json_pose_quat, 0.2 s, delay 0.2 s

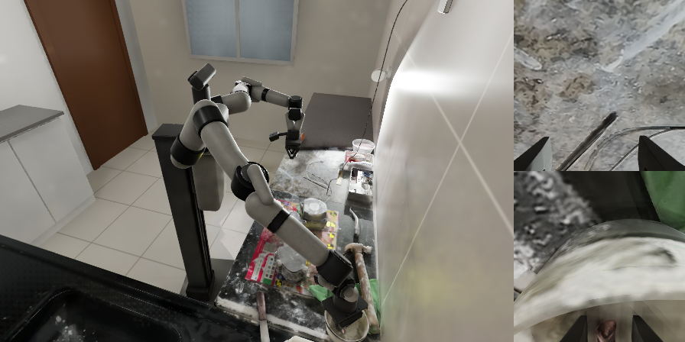R 504 -494 38, 7 -10 -99, 86 51 1, 21. L 365 221 146, 0 -1 -100, 0 100 -1, 42. Base. Camera 311 -889 803, -8 82 -56, 100 10 0
{"right": {"position": [0.504, -0.494, 0.038], "rotation": [0.054, 0.492, 0.868, -0.027], "gripper": 0.021}, "left": {"position": [0.365, 0.221, 0.146], "rotation": [0.001, -0.002, -1.000, 0.003], "gripper": 0.042}, "base": [0.000, 0.000, 0.000]}

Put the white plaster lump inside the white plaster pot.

{"right": {"position": [0.495, -0.488, 0.065], "rotation": [0.039, 0.489, 0.871, -0.032], "gripper": 0.022}, "left": {"rotation": [0.000, -0.002, -1.000, 0.003]}}
